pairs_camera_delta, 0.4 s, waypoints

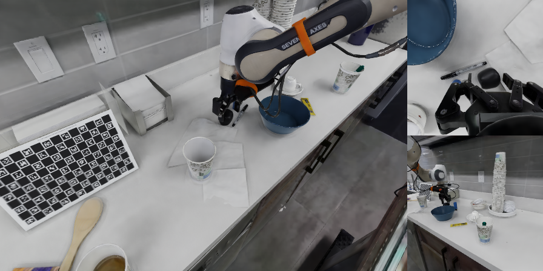R 92 -74 775, 1 69 72, -76 47 -44, 78. Camera 556, 1 -68 -73

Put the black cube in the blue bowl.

position x=-10 y=+4 z=+9 rotation rx=+1.0 ry=-0.7 rz=+0.9 grip=+1
